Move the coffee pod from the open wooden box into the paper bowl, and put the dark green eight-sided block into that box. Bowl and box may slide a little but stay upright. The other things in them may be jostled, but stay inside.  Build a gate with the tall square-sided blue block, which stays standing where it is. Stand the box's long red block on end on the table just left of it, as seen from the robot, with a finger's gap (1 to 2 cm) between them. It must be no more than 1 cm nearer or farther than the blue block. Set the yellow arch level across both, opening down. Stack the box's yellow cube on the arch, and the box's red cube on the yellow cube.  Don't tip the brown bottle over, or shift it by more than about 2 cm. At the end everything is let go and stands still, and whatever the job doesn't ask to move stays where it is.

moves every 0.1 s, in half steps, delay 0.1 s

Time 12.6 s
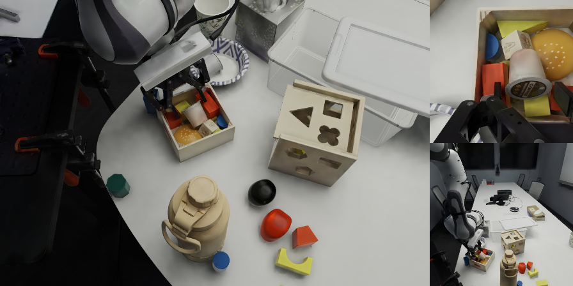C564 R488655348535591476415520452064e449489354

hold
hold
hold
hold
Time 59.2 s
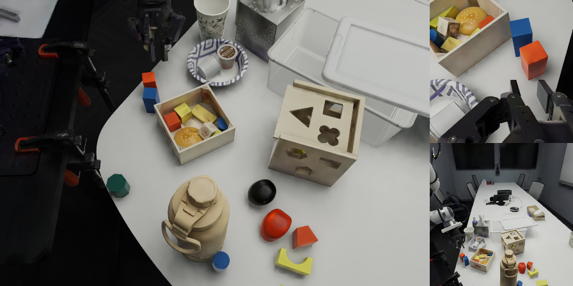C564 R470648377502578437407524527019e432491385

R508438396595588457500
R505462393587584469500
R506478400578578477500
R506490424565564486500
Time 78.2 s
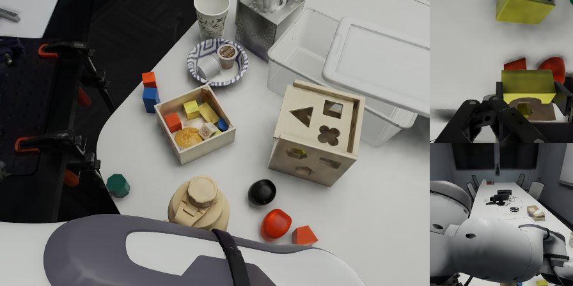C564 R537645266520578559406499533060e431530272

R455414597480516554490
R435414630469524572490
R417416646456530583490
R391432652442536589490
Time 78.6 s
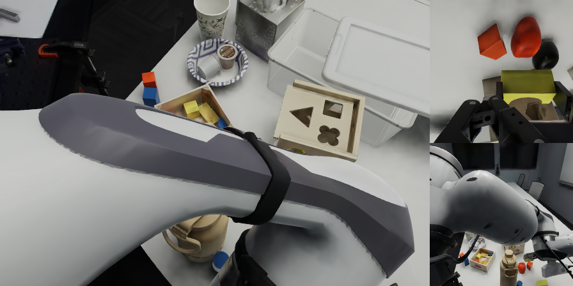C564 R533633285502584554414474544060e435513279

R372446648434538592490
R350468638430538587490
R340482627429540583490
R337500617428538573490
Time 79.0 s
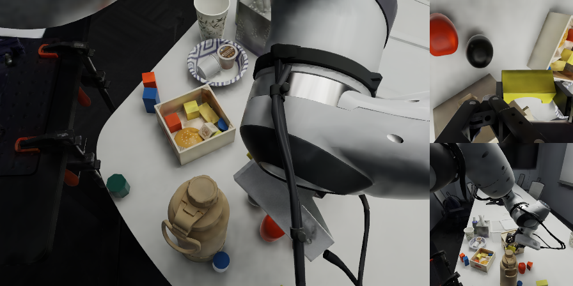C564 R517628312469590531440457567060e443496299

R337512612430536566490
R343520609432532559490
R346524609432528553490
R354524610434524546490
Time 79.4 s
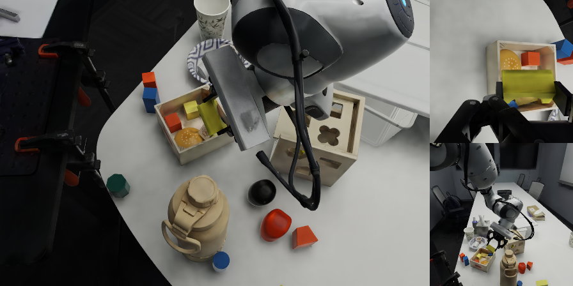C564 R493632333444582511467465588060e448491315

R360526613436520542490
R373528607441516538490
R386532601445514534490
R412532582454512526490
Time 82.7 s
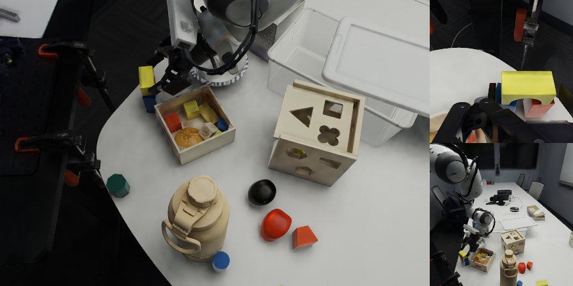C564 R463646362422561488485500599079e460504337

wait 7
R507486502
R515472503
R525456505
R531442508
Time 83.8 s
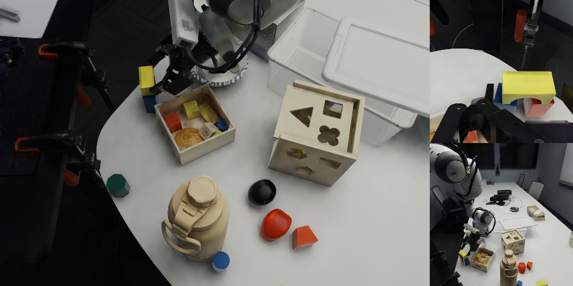C564 R465644362422561488485501599080e459503337

R530454504495508491500
R527470501490516482500
R528494489478536466462
R530512479469554452462
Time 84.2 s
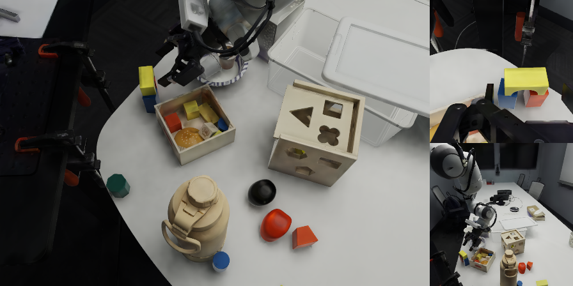C564 R471638362425565488490507599077e456498337

R531522468463576439464
R531520460460590432474
R530514458464602431483
R527506461470608431493
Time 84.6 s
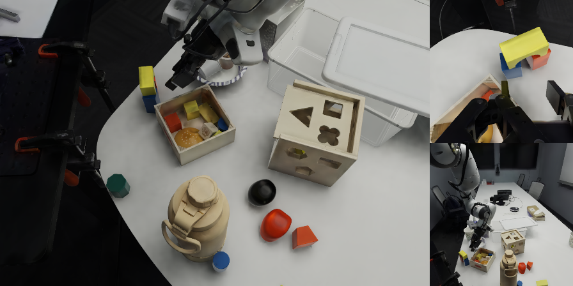C564 R479644358447585500534522591041e451489335

R524504463479608436500
R522504465486608441500
R517506467494594453500
R514508470497578463500
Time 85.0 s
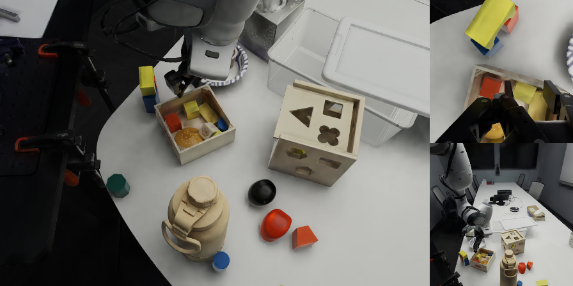C564 R486646354479597513581510558042e446482333

R506516476500554476500
R504522486501534483500
R502532496502520490500
R500542500500512494500
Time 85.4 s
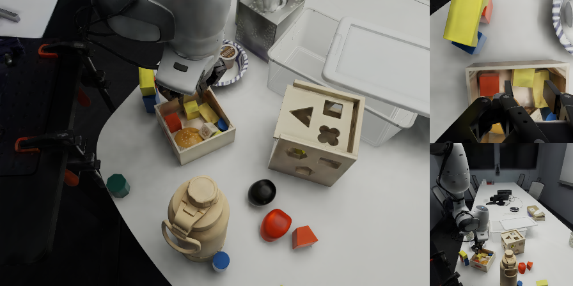C564 R487648351491598515592502540042e446483331

R498536504502508496500
R501528504502506496500
R505518503502504496500
R507512502
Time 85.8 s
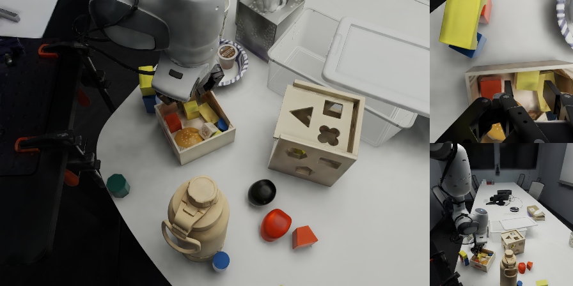C564 R486651351491598516592502538042e448485330

R507508502
R507508502
R504508502
R503508500
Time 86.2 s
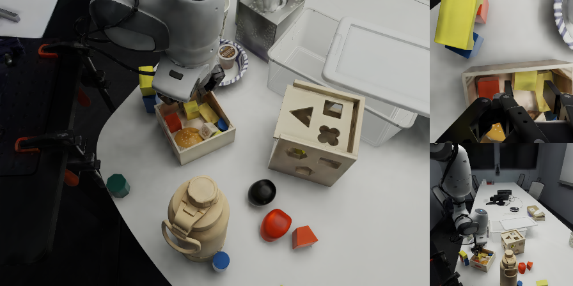C564 R487651351493598516593501537042e448486329

R500506500
hold
hold
hold
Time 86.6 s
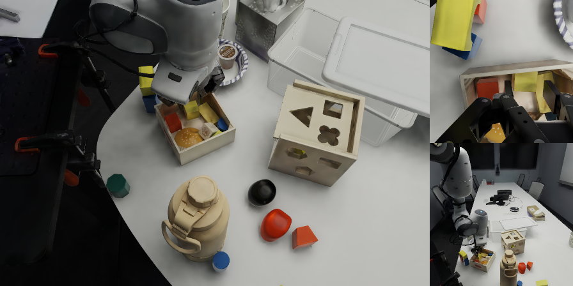C564 R487652351493598517593500536042e449487329

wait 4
R502508499499502498500
R503516497499506498500
R504526499498506501500
R503534500498506501500
R503538500
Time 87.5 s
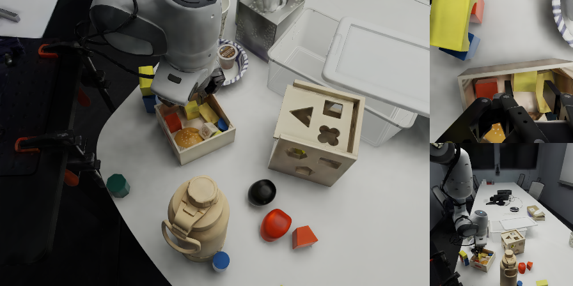C564 R487654351494598517594500534042e450488329

R504538499
R503534497
R503530497
R503522495
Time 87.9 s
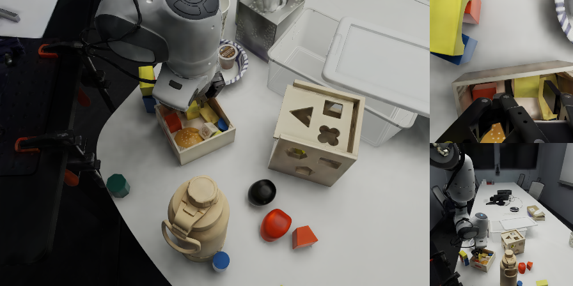C564 R487658352494598518594500533042e452492328

R503516495
R503510495
R503508495
R500506494
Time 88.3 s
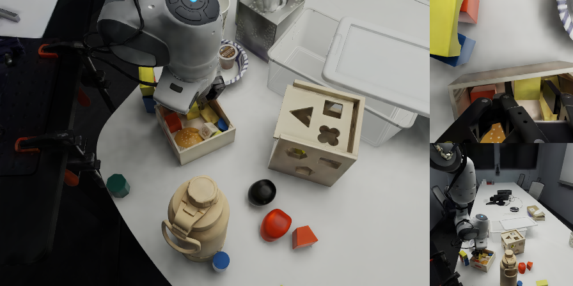C564 R487659352494598518595500532042e453493328

R500506494
R499506496
R500504497
hold
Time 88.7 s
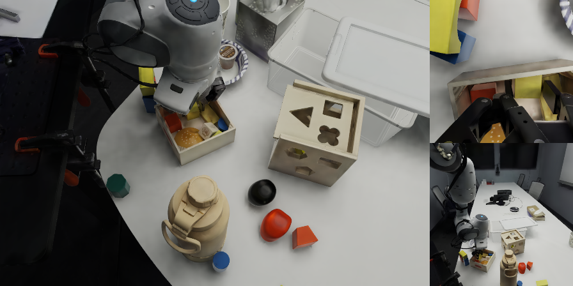C564 R487660351494598516594501533042e454493329

hold
hold
hold
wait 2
R498498501500500500460
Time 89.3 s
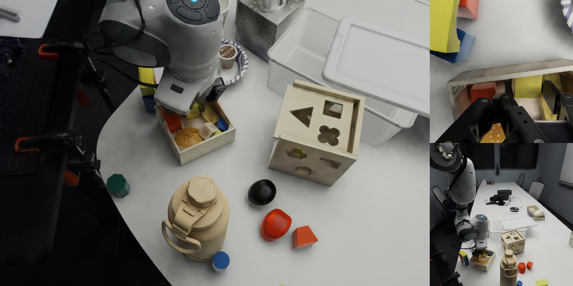C564 R488660351494599516594501533042e454494330

R498498501500500500460
R498498501500500500460
R498498501500500500469
R498498501500500500469
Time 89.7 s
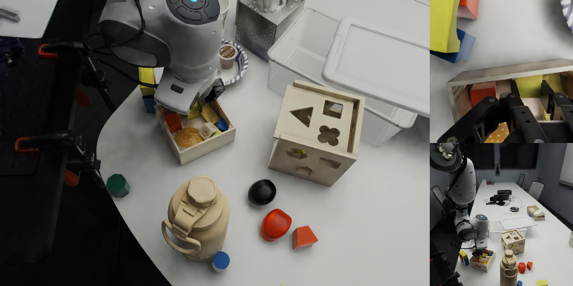C564 R488660351494599516594501533030e454493330

R498498501500500500469
R498498501
R498498501
R498498501
R498498501
R500486500
R499472498
R500446497
R496422495
R493404495
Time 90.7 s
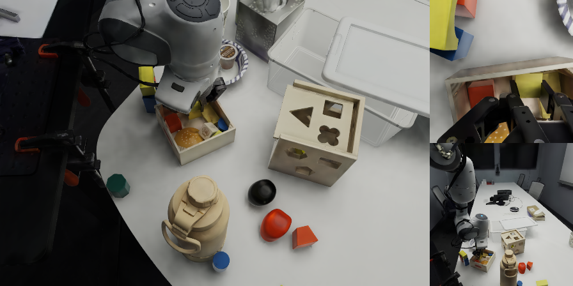C564 R489657350495599516594499533030e452490330

R488394495
R479400497501502504490
R472410501501504504490
R448412519502510506490
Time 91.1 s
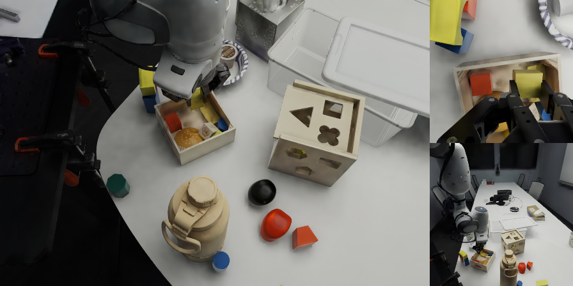C564 R490645350496599515594499533030e444481332

R428410536502514506490
R396416548502522506490
R373422552501526504490
R370446539500524503490
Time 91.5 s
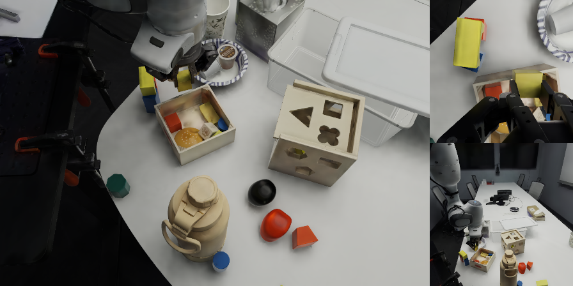C564 R480636358495598518597500525030e436473334

R379468522497520500490
R412492505497514500490
R444508496497510500490
R472518492498508501490
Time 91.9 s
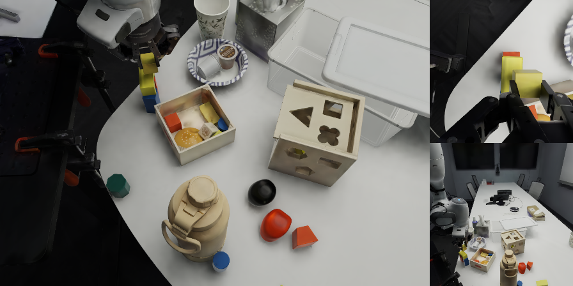C564 R465633362497599517598500518030e429468336

R490524495
R497528500
R500530500
R503524500
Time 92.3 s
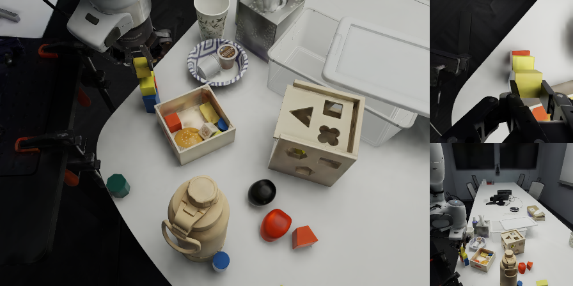C564 R463636361497599516599501516030e431470335

R504518502
R507512502
R508508503
R508506501
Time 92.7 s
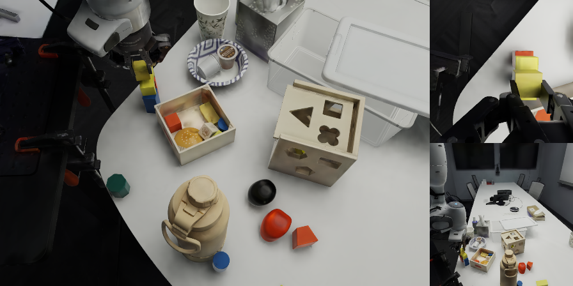C564 R462637361496599516599501516030e434471335

R508504501
R507504502
R504504502
hold
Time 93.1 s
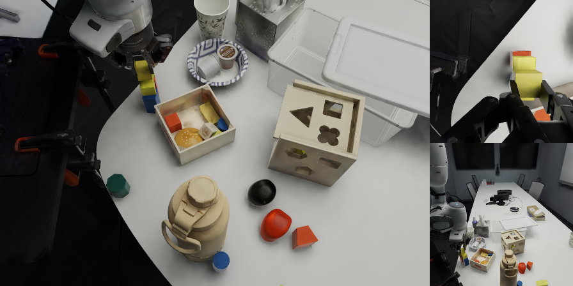C564 R463638361497599517599501515030e434472334

hold
hold
hold
hold
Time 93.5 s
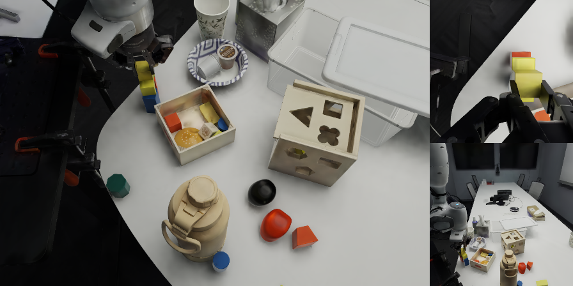C564 R463638362496598517599501515030e435472334

hold
R500498497500498500522
R500498497500498500523
R500498497500498500523
R499498498500498500516
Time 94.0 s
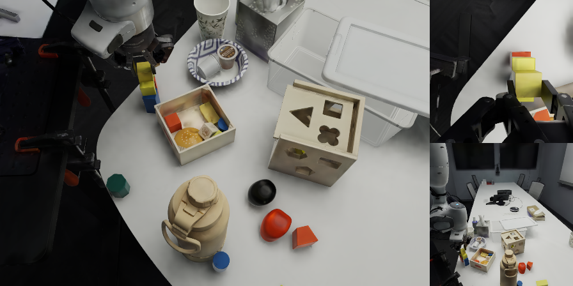C564 R463638361496598517599501515045e435472334

R499498498500498500507
hold
hold
hold
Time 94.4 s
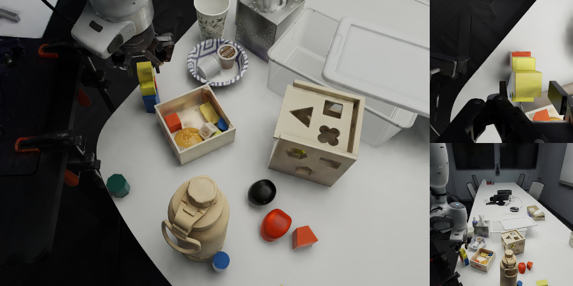C564 R463638361496598517599501516053e434472334

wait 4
R500484500
R500468500
R500458497500496500500
R497450497500490500500
R504458486500468500500
